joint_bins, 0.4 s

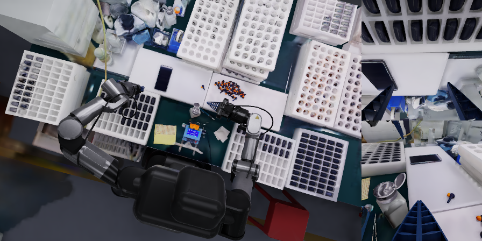R joints -34 -23 2 -59 90 -77 -2, 445 -45 117, 16 91 -38, 99 -16 1, 0. L joints -69 90 -87 -101 -100 -40 54, 429 399 140, 34 0 -94, 0 100 0, 89. Camera 245 76 1287, 5 1 -100, 27 -96 1

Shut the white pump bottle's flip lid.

126 124 140 130 117 133 128 0 128 128 128 128 128 128 128 226
